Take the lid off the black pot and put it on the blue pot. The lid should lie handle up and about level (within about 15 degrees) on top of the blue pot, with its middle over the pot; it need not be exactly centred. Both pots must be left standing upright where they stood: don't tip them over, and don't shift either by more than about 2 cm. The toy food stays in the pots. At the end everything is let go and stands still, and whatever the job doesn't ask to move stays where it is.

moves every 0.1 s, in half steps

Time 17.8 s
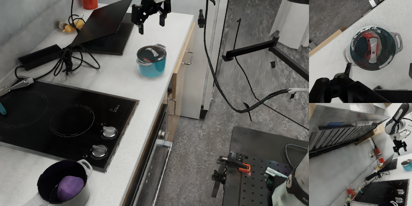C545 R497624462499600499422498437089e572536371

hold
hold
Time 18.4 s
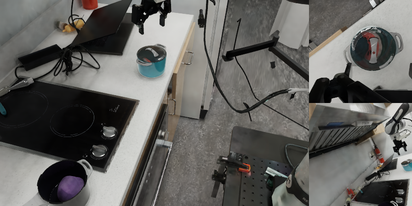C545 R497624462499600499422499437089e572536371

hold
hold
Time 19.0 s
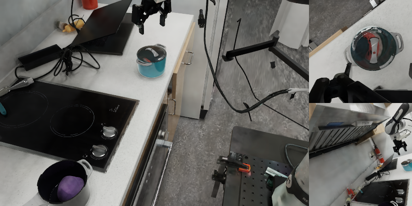C545 R497624462500600499422499437089e572536371

hold
hold
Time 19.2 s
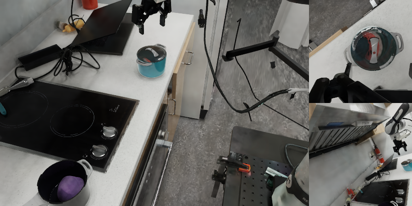C545 R497624462500600499422499437089e572536371

done
